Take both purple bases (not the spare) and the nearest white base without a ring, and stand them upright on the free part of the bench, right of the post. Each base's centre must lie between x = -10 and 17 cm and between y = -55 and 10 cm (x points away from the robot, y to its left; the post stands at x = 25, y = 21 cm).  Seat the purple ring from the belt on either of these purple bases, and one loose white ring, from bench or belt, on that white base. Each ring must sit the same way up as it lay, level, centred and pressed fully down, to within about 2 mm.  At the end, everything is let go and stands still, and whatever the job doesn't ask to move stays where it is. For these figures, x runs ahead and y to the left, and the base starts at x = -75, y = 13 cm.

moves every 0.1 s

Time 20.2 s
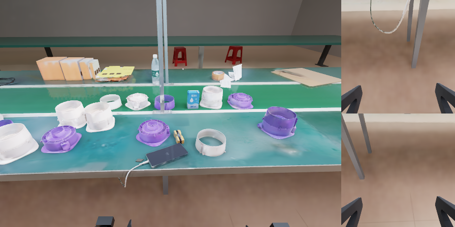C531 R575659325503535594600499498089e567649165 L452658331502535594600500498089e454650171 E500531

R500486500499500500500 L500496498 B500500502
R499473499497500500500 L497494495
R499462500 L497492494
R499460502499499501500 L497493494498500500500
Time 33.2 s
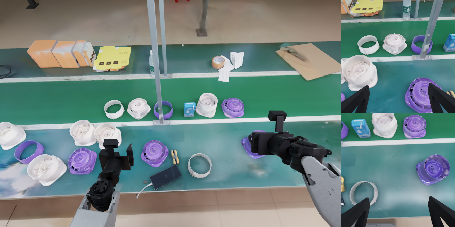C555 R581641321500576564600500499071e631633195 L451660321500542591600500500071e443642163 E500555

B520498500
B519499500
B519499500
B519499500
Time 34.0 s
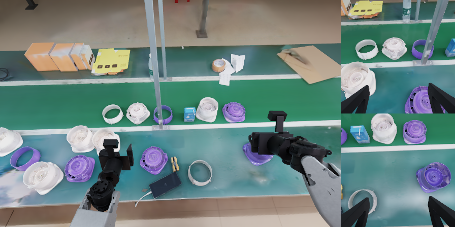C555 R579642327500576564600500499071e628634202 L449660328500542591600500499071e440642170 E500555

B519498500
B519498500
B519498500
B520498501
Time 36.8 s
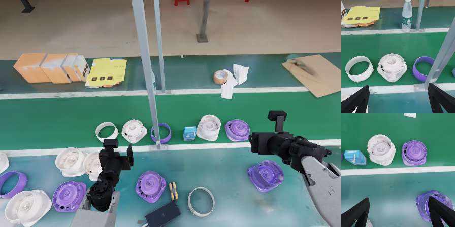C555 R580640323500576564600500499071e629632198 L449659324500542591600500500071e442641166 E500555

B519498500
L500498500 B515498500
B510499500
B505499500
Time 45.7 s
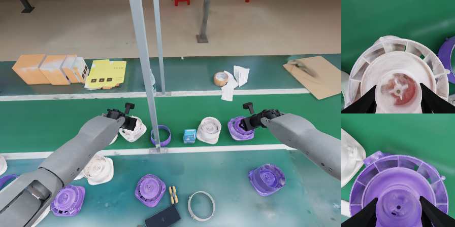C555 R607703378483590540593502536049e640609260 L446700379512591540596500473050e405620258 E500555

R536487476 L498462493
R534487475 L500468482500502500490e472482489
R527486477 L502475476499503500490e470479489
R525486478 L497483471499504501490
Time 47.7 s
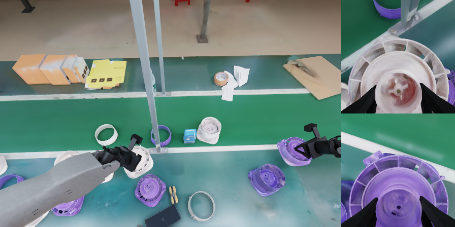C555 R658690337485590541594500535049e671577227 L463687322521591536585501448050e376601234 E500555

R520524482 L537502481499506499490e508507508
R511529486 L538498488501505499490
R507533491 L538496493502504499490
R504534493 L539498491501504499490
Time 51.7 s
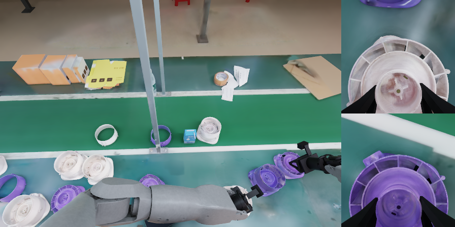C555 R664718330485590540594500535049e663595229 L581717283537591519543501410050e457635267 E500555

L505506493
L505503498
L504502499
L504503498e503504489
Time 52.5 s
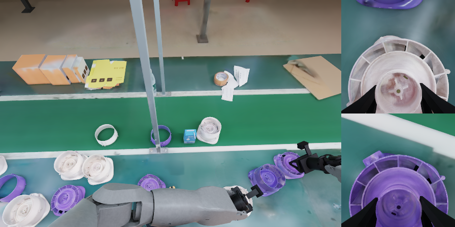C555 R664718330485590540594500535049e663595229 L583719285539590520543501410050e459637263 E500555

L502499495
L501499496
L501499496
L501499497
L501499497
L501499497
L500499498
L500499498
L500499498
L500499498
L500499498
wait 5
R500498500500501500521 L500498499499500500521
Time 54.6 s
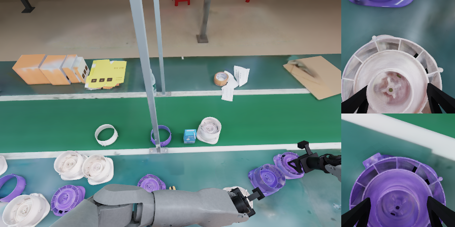C555 R664718331485590540594500535068e663594229 L583719282539590518542499409069e459637263 E500555

L499497506
L499497505
R500477500 L499478504
R500456500 L499460503
R492454503500498500500 L492460502
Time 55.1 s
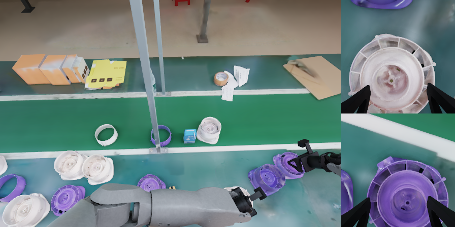C555 R661709330483590539594502535068e666589227 L583711281538591517542500409069e456637263 E500555

R489462507501497498500 L483470505502499499500
R482474507501497499500 L476483505
R467485508500495501500 L468493505502498501500
R464490510500495500500 L466496502
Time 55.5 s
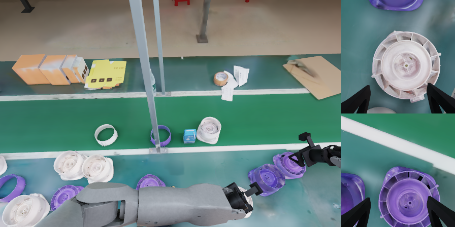C555 R655700333484590539592500539068e669583226 L574705284538590520544502410069e447635264 E500555

R466490512501496499500 L466497503502498501500e469490504
R463491513501495500500 L466499504502498501500e470489505
R463493512501494500500 L466497506502498501500
R465494513501494500500 L468496506
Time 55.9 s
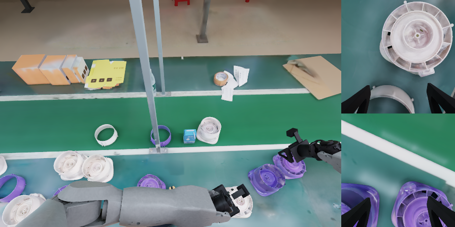C555 R642698338482590539589498545068e668586229 L561706283535591521545504411069e436632264 E500555

R464495512500495500472e492514505 L466497508503498501471
R462496512500495500472e491516506 L465497507503498500471
R461498509501495501484 L468498506503498500484
R462501506500495500500 L466499506503498501500
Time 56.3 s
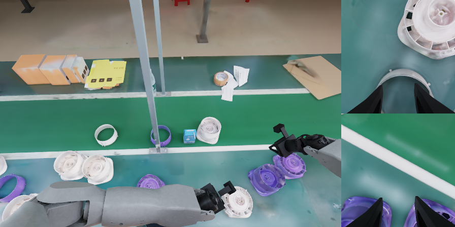C555 R630696342480590539586498550039e665591231 L550706286535590525547507412038e426629263 E500555

R463498510500495500500 L466499504502498501500
R464495513501495500500 L468499504
R462493515501494500500 L467500506502498500500
R462493514501494500500 L466500506503498500500e473491484
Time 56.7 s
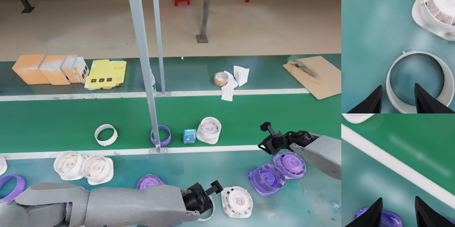C555 R615696346478590537582497557039e661596236 L536707288533590528548510413039e416625261 E500555

R464494514501495500500 L467500504503498501500e474492482
R462495512501495501500 L479502497
R462495512501495500500 L493498498
R463495512501495500500 L501495500
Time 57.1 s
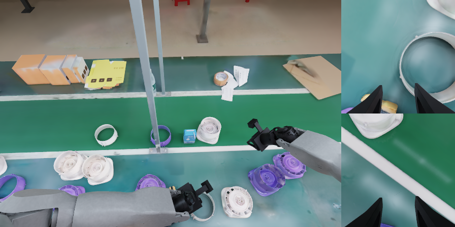C555 R602695350476590536578496562039e656601241 L527708289530590530550512414039e409624257 E500555

R462494513501495500500 L504495500
R462494514501495500500 L503496500
R463494513501495500500 L503496500
R462494513501494501500 L503496500
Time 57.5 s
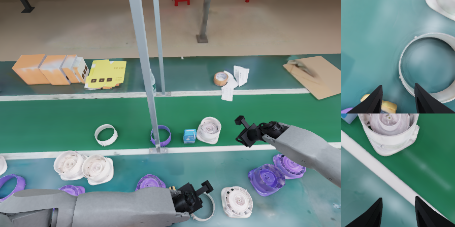C555 R588694355474590536574495567039e651605247 L528708289531590530550512414039e410624257 E500555

R463494512500494500500 L502496500
R466495513501495500500 L501497500e500501495
R465494514501496500500 L501498500e500501495
R463495513501495500500 L500500498
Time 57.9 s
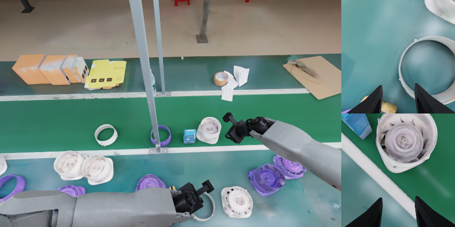C555 R576693358472590535570494572039e646608253 L529707289531590531550512414039e410624256 E500555

R464495512500495500500
R463494513501495500500 L499498501
R464494514501495500500
R465495513501495500500
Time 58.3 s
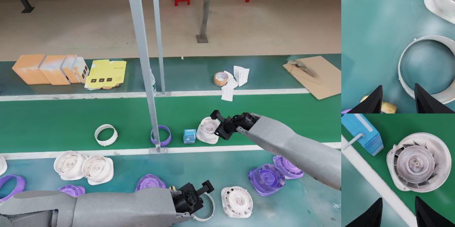C555 R561693363470589533564493577039e637612261 L528708289531590530550512414039e410624256 E500555

R464495513501495500500
R463495513501495500500
R465495513500495500500
R464495513500495500500e479496525
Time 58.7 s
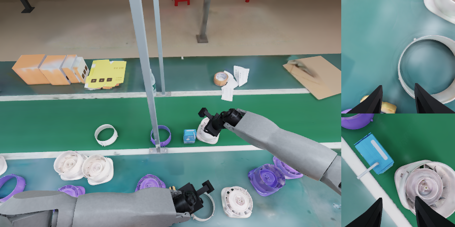C555 R547693367468590531558493581039e629613268 L528708289531590530550512414039e410624256 E500555

R463495514501495499500e477495525
R465492516502495500500
R464492516502495500500
R463495514501495500500
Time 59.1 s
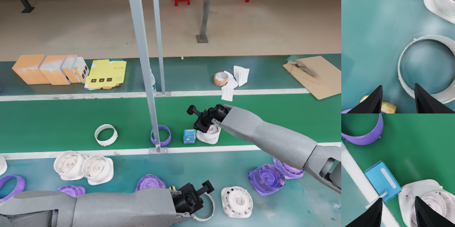C555 R535692372467590530553491585039e620613276 L528708289531590530550512414039e410624256 E500555

R465496513501495500500
R461496511501495500500
R461496512501495500500
R464496513501495500500
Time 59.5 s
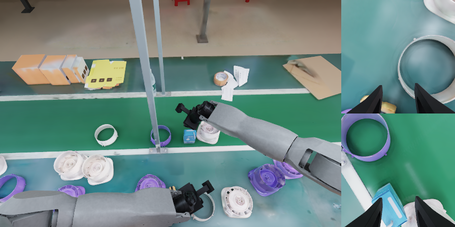C555 R521693375466590528547491588039e610613283 L528708289531590530550512414039e410624256 E500555

R463497513501494500500
R463499513501494500500
R464500513501495499500
R465506511501495500500
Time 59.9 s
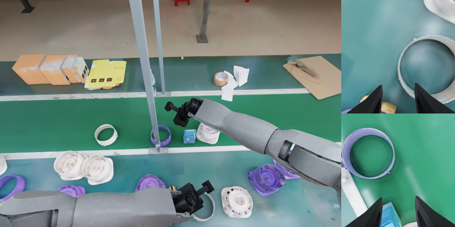C555 R508694380464590526540490591039e597612289 L528708289531590530550512414039e410624256 E500555

R467512511501495500500
R472515509500496500500
R481509505
R486508503
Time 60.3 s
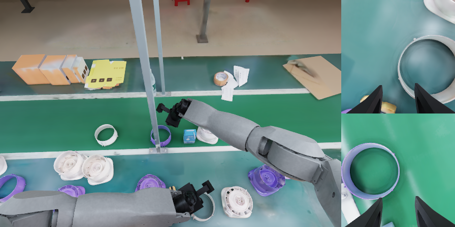C555 R498700382463590524536490593039e585613292 L528708288531590530550512414039e410624256 E500555

R491510504501499500500
R495512504
R494510501
R495508501
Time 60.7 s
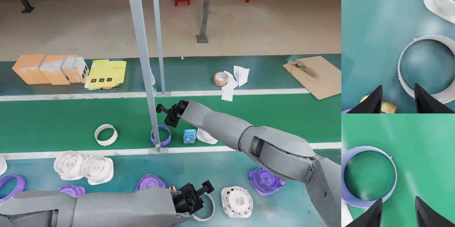C555 R497704385463590525536489593039e579613292 L528708288531590530550512414039e410624256 E500555

R493507500500498500500
R494507499
R495506500
R495505501
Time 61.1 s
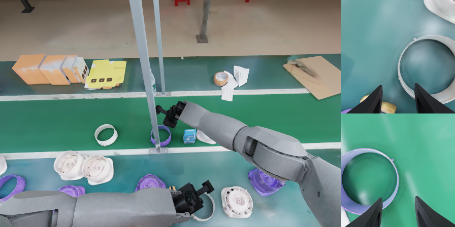C555 R495707385463590525535489593039e575613292 L528708288531590530550512414039e410624256 E500555

R496504500
R497502499
R498501498
L501498499
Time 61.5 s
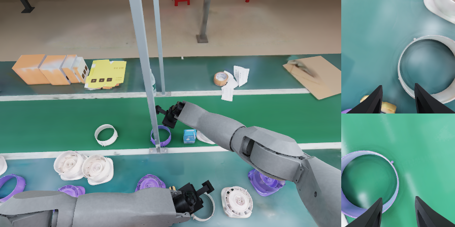C555 R494708385463589525535489593039e573613292 L528708288531590530550512414039e410624256 E500555

R500500498
hold
hold
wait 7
R496510504 L503510504
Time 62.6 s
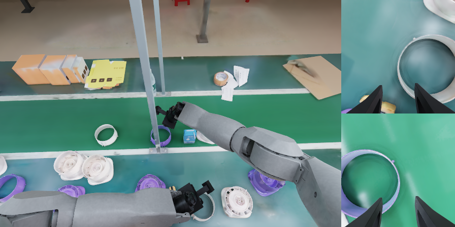C555 R494709385463589525534489593039e571614292 L529708288531590530550511414039e410625256 E500555

R493521507 L507521508
R489527507 L510526512
R483525504 L512525509
R485524503e417495490 L509522507e512517496
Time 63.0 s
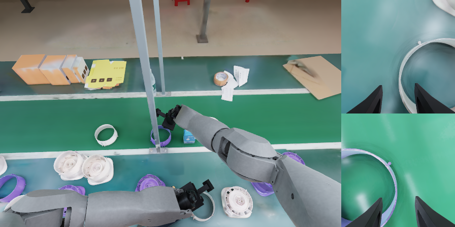C555 R493718388463590525534488593039e554614291 L531718292531590530550512414039e415628257 E500555

R487524503e438506492 L508520506e506524495
R491527498e462516496 L504521500
R493525494 L501521499
R499517498499500500461 L501514499500501500461
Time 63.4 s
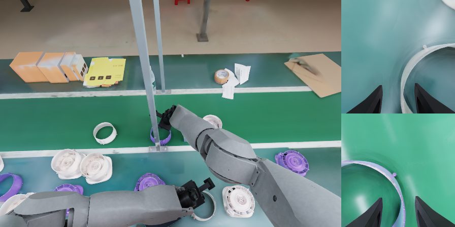C554 R488721385462589524532489594032e541612287 L533720291531590531551512415032e417631253 E500555

R504508502500501499461 L501506500500500499461
R504504502500501499475 L501502500500500499476
R503502502500501500495e498500501 L501501500500500500495
R502501502500501500495e494498501 L500502501
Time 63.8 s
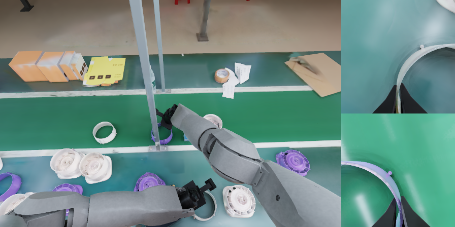C554 R490720386463590524533488594006e543613287 L534718291532590531550511414005e417630253 E500555

R500503499500501500495e495498500 L500502501
R497490499 L500488501
R498474504 L500473501
R502463508e570499519 L500466500
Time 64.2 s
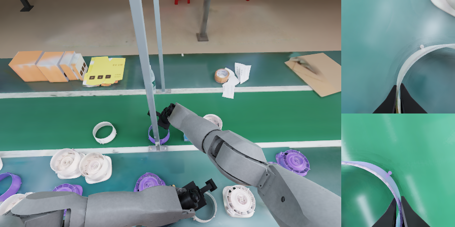C554 R486717385463590523532489594006e547615287 L533715289531590530550511414005e416630253 E500555

R515459515e565489524 L500464503
R518465518e548486522 L498479503
R514469520e529488515 L498493500
R509479521503501500495
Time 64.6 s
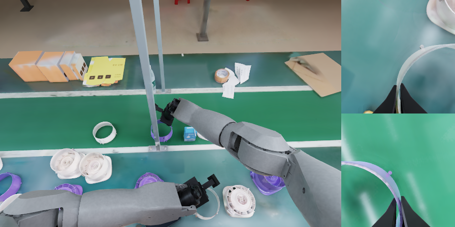C554 R491709386464591522533490594006e564612293 L534704291532589531550512414005e414628253 E500555

R502489514 L498502500
R497494507 L499502500
R497493507 L499502500
R499492508
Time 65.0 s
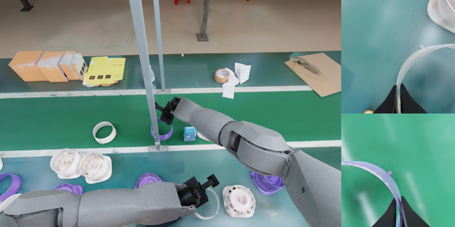C554 R490708387464590523533490594006e564612293 L534704291532589531550512414005e414628253 E500555

R501495507
R500497505
R501499502
hold
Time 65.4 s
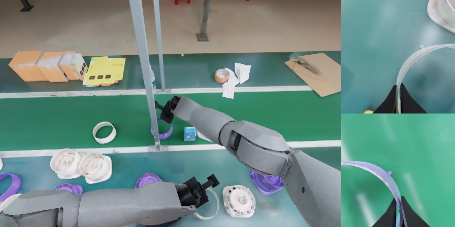C554 R490707388463590524533489594006e564612293 L534705291532590531550512414005e414628253 E500555

hold
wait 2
R504486500
R508472499
R514465502
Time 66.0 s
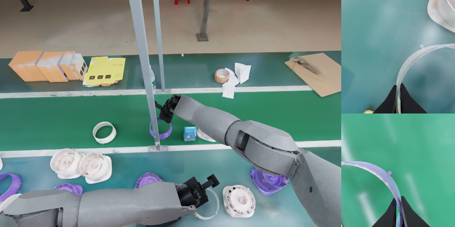C554 R489701386463590522532490594006e571612293 L534705291532590531550512414005e414628253 E500555

R520463506501502500495 Le499495509
R520462506501503500495 Le499494511
R516464503 L501498504
R521471499501502500495 L501498505
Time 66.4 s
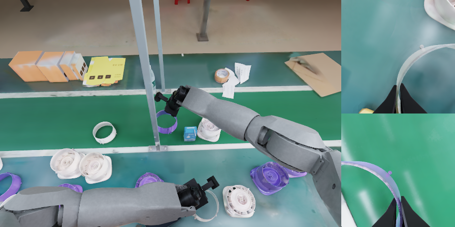C554 R497688387464590524535490593006e585609295 L533705290532590530550511414005e413627255 E500555

R528476497
R527483497 L500502497
R535494497500504499495
R538498494500506499495
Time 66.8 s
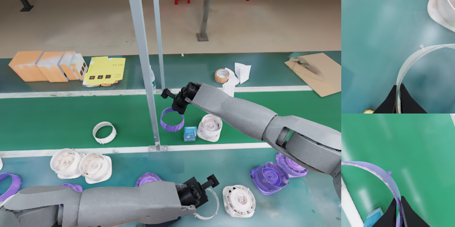C554 R507681386465590526538488592006e597608293 L534705291532590531550512414005e413627256 E500555

R536500491500505500495 Le500497506
R538505487499504500495 Le500497506
R540506487499504500495 L501499502
R539504488499504500495
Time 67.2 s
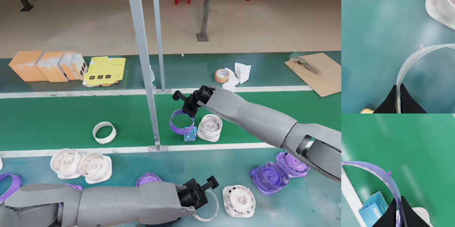C554 R521681381465590527543489590006e610609287 L533705290532590530550511414005e413626257 E500555

R540502491500505499495
R540502490500505499495 L499502499
R537501490500504500495
R538504488499504500495
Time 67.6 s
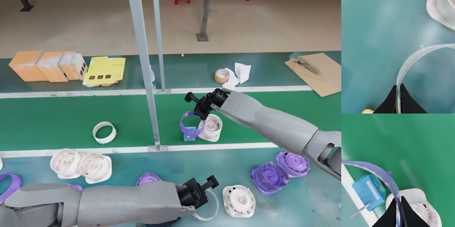C554 R535681378467590530548489587006e621609281 L533705290532590530550511414005e413626257 E500555

R539504488499504500495
R538502489499504500495e529491485
R538502490500504499495e528490486
R539500491501504499495
